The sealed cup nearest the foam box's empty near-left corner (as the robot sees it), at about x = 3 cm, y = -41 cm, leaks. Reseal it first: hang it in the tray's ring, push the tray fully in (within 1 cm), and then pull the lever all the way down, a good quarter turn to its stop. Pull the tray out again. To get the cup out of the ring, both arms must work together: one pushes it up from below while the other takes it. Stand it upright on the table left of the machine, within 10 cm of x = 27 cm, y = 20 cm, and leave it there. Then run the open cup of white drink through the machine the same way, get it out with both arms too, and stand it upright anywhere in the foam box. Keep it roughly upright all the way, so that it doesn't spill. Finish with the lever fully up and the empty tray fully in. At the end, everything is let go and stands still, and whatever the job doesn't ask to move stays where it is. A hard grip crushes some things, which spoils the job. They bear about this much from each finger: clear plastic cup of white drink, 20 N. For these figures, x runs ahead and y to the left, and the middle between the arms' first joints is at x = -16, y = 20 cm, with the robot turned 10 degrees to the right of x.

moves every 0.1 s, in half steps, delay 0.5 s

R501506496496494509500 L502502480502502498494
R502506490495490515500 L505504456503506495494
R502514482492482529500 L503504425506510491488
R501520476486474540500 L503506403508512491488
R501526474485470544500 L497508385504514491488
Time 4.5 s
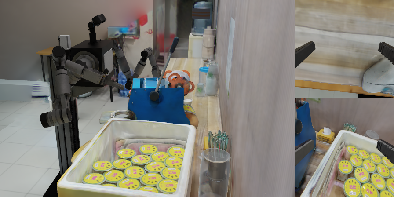C520 R471610582592539496505479402092e411625536 L527684795531595497493499400092e470669806

R502530472482468547500 L491510376500516490488
R502538472481466545500 L481512374491516492488
R501546474481462543500 L473512374485516495488
R500556480480456539500 L462514374478516500488
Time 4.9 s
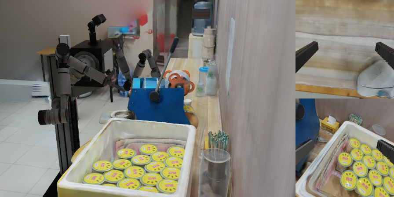C520 R472613580583555504522474406092e407623536 L527684784535594500488504401081e470670802

R501564484479454534500 L454514376473516501488
R502574490481452531500 L444514383467516503488
R501580494482448527500 L438514385460518506488
R502584492481446525500 L430516390455518511488
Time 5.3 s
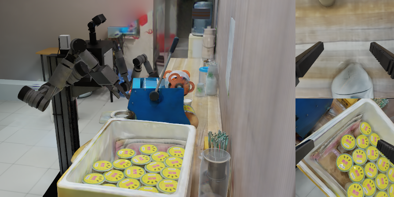C520 R472621575557581514556474421092e390606534 L525686758541591493476503403065e466672791

R504588489481446523500 L423516395450516514488
R502596478480444518500 L414514401446516516488
R502602470480442516500 L409512404443514517492
R502598470481450512500 L403506413443508517500e365504522
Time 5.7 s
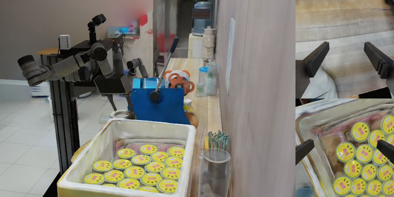C520 R472637572528595516587482453092e388582536 L514689732538587468465482408049e454677785

R502594470484458509500 L400500420445506519500
R504570482491474504500 L394494429447500522500
R503548495496492501500 L391486435449494522500
R505520497 L388480449452488523500
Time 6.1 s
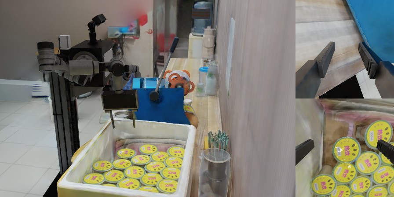C520 R472658569506599510600494498092e402571538 L497692709523570433457446428033e433682787

R504502499 L384476458456484526500
R506496499 L384470470460480527500
R506496499 L385466483464476527500
R506496499 L395468493472478527500
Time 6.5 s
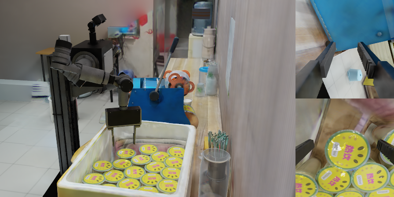C520 R471676564499600501597501525092e413570538 L475690692514539409464417458032e404679794

R506496499 L408468500479478524500
L434478501486482518500
L459488502491488514500e468464508
L483496503496494509500e473474491
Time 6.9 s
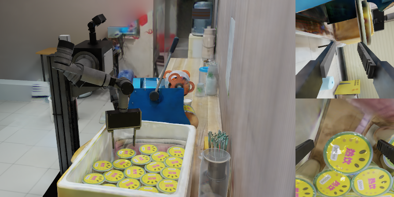C520 R471677564498600500597502525092e414570538 L450684683521511403482403486032e379667802

L500502502499496506500
L504504501
L502504498
L502504498
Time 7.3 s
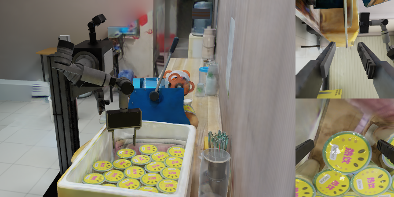C520 R471677564499600500597501525092e414570538 L432677682532500405496400499032e368657813

L502504500
hold
hold
R503510495
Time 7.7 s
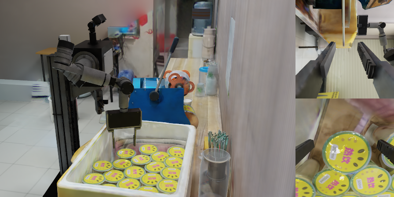C520 R471677564499600500597501525092e415570538 L430676683534499406499400501032e365654812

R506518489
R504526493
R503534495
R505522487
R505508476
R505502476
R504502478
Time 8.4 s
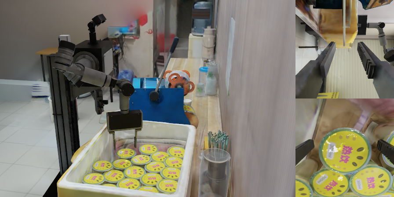C520 R473679562499600500597501524092e415570538 L430676683535499406500400501032e365654812

R503502486502500498494
R501500496502500498494
R500500500500500500488
R500500500500500500488
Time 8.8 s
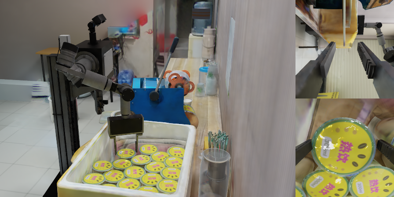C520 R474683559500600500597501525092e417572538 L430676683535499406500400501032e365654812

R500500500500500500488
R500500500500500500494
R500480502500500500494 L502500480500500500494
R497462504500500500494 L502502458500498500494
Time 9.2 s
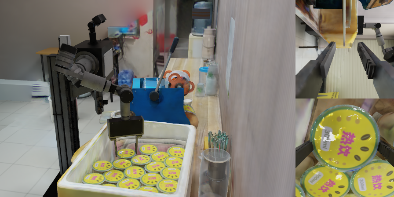C520 R474684556500600501597500525087e416573537 L430676683535499406500400501032e365654812

R501440506500498500504 L504502442500496498500
R502422511 L506502432500494500500e483488415
R502398511500496500500 L508502428500494500500e482482407
R504380511500494500500 L506500428500494500500
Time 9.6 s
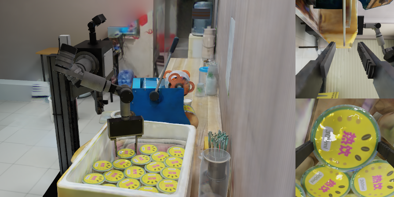C520 R474683556500600501597500525086e415573537 L431677682535500406500400500030e365654810

R505374513498494500500 L506502442
R503374513498494500500 L505502454500496502500
R501378525500488500500 L503500476e491480462
R495382536500482500500 L503498495e490482478
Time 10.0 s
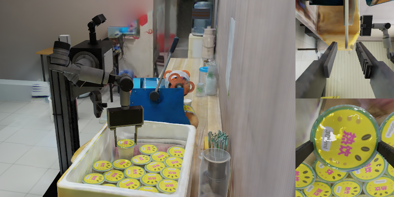C520 R474669558499600501597501526086e411570538 L431677669538499407499400500027e364654797

R480410567498468498500
R466438595498454498500
R460470608498448498500
R457492614496446497500
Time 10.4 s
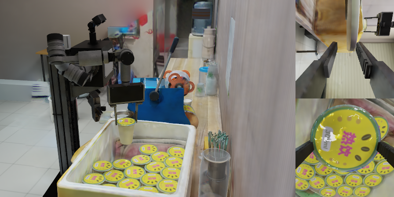C520 R475642561499600500595501531086e409563542 L432678658540500409499400500027e363653785

R456498616496444497500 Le494488489
R456500616498444498500 Le493486486
R458504616498444498500
R460508618496446497500
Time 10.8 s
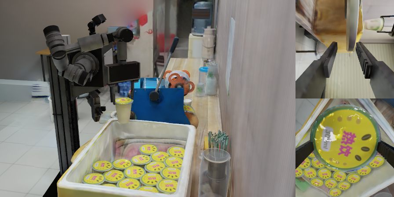C520 R470625577500600500583500556086e410555546 L432678657541500409500400500027e362650782

R470522616497452495500
R479536614497456493500
R488550612498464491500
R496560609498468489500 Le494488489
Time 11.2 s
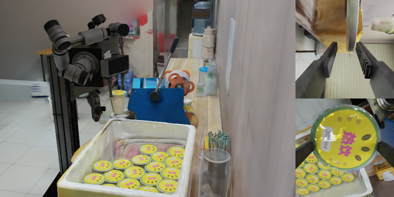C520 R460624603503600499553499585086e414549552 L432678657541500409500400500027e362649781

R499558596498472491500 Le494486489
R499554584498476491500
R500538559497484493500
R500524539499490496500
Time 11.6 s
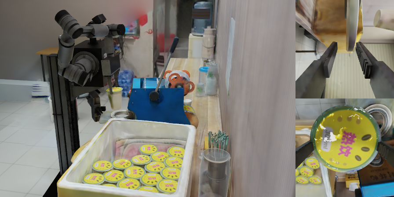C520 R455630628508600499520499598086e425539566 L432678657541500409500400500027e361649781

R500514518
R499504504
hold
hold
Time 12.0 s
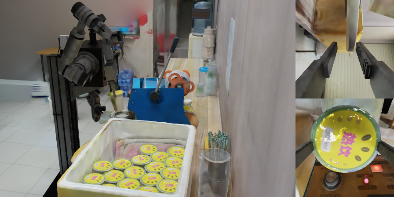C520 R455641648515599500501500600086e437532585 L432678657541500409500400500027e361648780

hold
R504516501 L497498504
R508532502 L497496505
R512554502 L499496504498500500494
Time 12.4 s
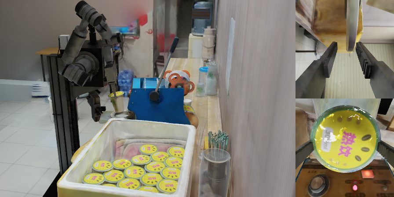C520 R455644652516599500497500600086e440531592 L432678657541500409500400500027e361647780

R516572503 L500500502498500500494
R516574501497500505500 L500500500500500500488
R515570499498500510500 L500500500500500500488
R514558501500500510500 L500500500500500500491
R512548500500500512500 L500500500500500500493e496490489
R510538500500500510500 L500500500500500500494e496490489
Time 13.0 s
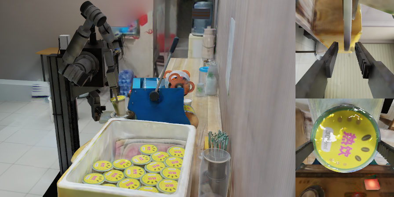C520 R457652652517599501498500600086e445532596 L432677658541499409499400500024e360647780

R506532499500500508500 L500502500500500500495
R502516500499500504514
R500504500500500502507
hold
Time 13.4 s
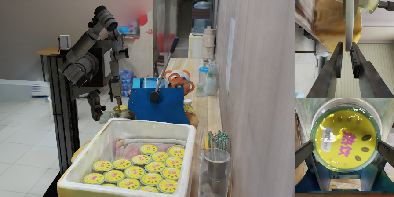C520 R460666652510599500499501600086e456538603 L432677658541499409499400501008e360647780

L500498500500500500504
R490480500500500498500
R482460498
R484430491509514504494
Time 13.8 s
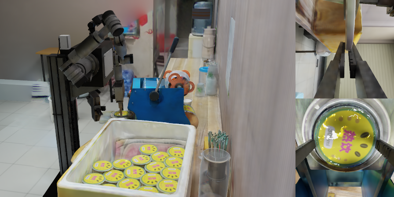C520 R462671652506600500498500600090e462543603 L432678658541499409500400501005e360646779

R485404483518530510494
R490392478527542518488 L516500499
R495388474532548523488 L533500500e507504483
R502388472534550525488 L549500502500498500500e511504476
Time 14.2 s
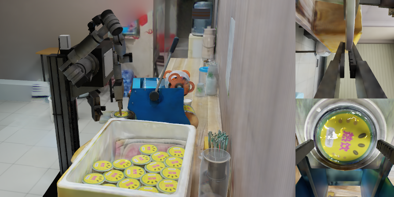C520 R460668653506600500498500600092e460543600 L432678658541499409499400500005e360646779

R506390469536548526492 L559500502500496500500
R520398461538546526500 L565500501500492500500
R530408455537544528500 L571500500500490500500
R543418450541540531500 L577500503500490500500
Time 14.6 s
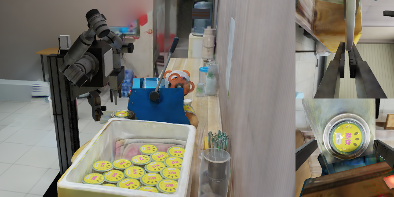C520 R457648649497599514523487596080e447543576 L434678658541499409500400501005e361647778

R554428446545536532500 L579498504500488500500
R568440438547534532500 L577498501500484500500
R575448434547532532500e506572469 L575500501500484500500e531528488
R582448437544532533500e518566479 L569500504500484500500e531532498
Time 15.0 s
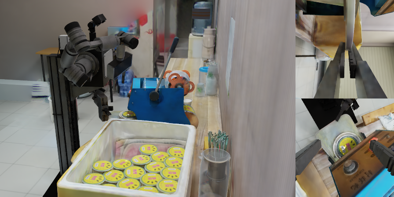C520 R460625641488590542559472576071e431555552 L446678658544499410500400501005e364648772

R585448442544532533500 L563498503500484498500
R587444452540538533500 L551498502500488500500
R590440461536542534500 L542498502500490500500
R591436474530544535500 L522500500e519526516
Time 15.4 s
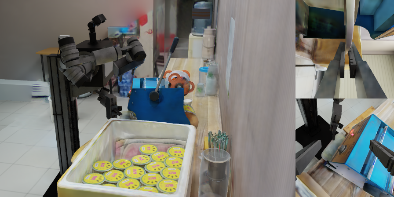C520 R473610629485567573583468546071e425569541 L463678659553500415500400500005e369651766

R595432485523546535500 L506500499e515530527
R500500500500500500500 L500500500500500500500
R500500500500500500500 L500500500500500500500
R529482496507514514500 L506502499
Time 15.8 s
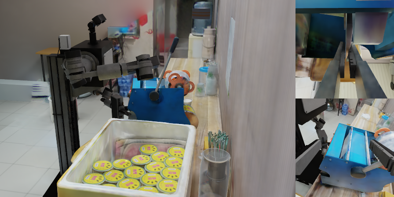C520 R492597618495538592598482512071e429580538 L475678659561500421500400500005e374655764

R511492498504504503500
hold
Le495492493
Le495492493
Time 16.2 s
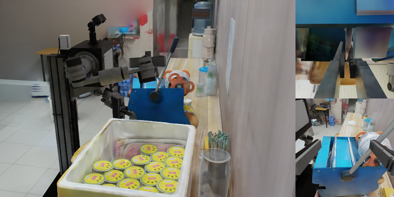C520 R503589615508528596600496493071e431586538 L476678659562499422499400500005e376659766

hold
hold
hold
R514488503501510506500
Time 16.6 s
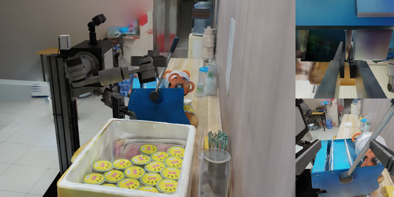C520 R505587615511526596599500489071e431586538 L476678659562500422500400500005e376658766

R529476506502518511500
R551456508504528519500
R567442510505538527500e507492504
R571440510505540526500e513492507
R569438512505540524500
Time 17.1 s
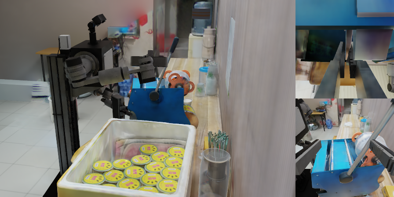C520 R506587615512526596599501487071e431585538 L476678659562500422500400500005e376658765

R551456508505530517500
R531470506502518511500
R516486503501508506500
R502494502e506508499
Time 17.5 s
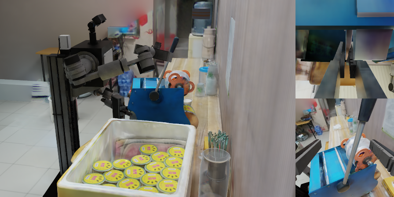C520 R518577617530527592592519465071e431583538 L476678659562500422500400500005e376658765

Re504510499
hold
hold
hold
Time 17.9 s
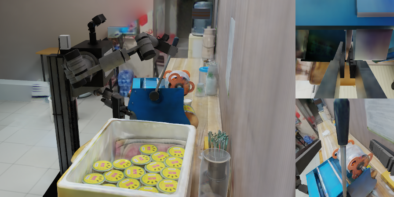C520 R528569618544529585580531448071e433579540 L476678659562500422500400500005e376658765

hold
hold
R505504513500500500495
R511510527500500500495
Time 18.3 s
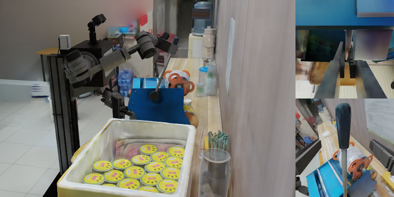C520 R528568619544529585580530448071e434579540 L476678659562500422500400500005e376658765

R516514540500500500491
R520518551500500500491
R518514542500500500491
R512510529500500500491e522514504
R479496514493492493491e508512500
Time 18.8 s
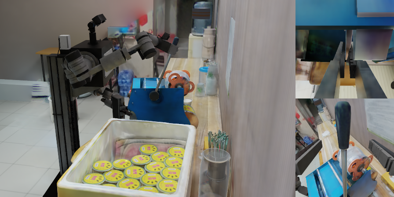C520 R528569620544529585580530448068e434579540 L476678659562500422500400500005e376658765

R449486502489482485491
R417480497482472476491
R392482499476466469491
R368494498472458458491
